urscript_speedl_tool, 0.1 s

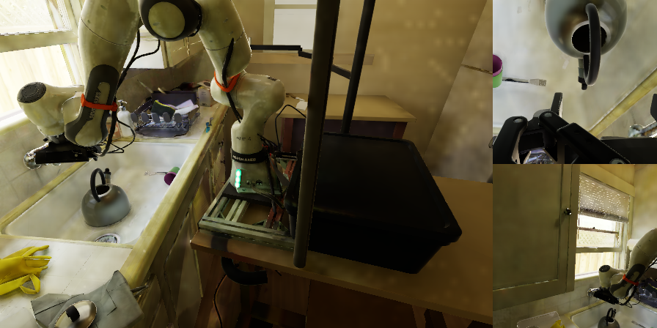R -596 456 805, -18 85 49, -97 -6 -24, 82. Camera 600, 0 51 86, 100 0 0

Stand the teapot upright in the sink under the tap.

speedl(in_tool([0.003, -0.003, 0.003, 0.02, 0.03, 0.00]), a=5)
rq_move(0)
